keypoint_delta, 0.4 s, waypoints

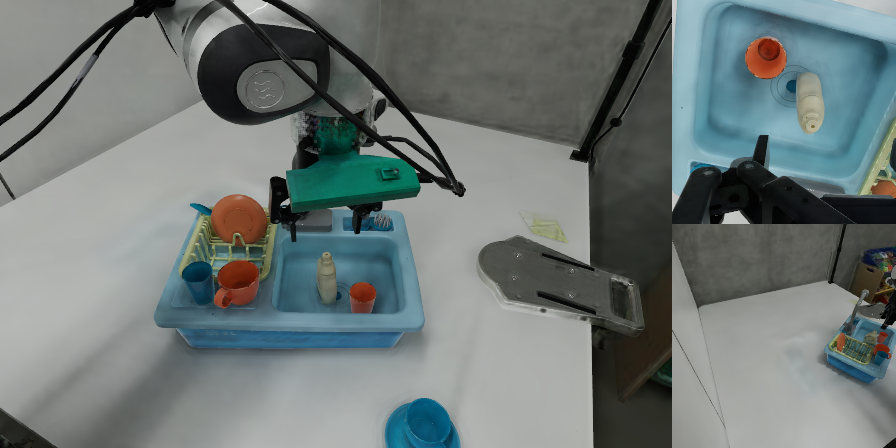R -7 381 432, -2 99 11, -98 0 -22, 88. Camera 566, 1 64 77, 100 -2 0

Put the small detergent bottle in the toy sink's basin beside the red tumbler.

R500499499495499499504499501
